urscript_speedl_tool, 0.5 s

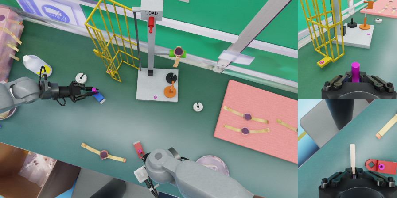R -2 948 -65, -12 99 -8, -54 0 84, 9. L -243 935 265, 82 54 17, 20 0 -98, 17. Camera 997, 0 97 24, 100 0 0

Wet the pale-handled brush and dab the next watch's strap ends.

speedl(in_tool([-0.014, -0.013, 0.004, 0.00, -0.04, -0.02]), a=5) # right
rq_move(255) # right
speedl(in_tool([0.000, 0.000, 0.000, 0.00, 0.00, 0.00]), a=5) # left
rq_move(255) # left
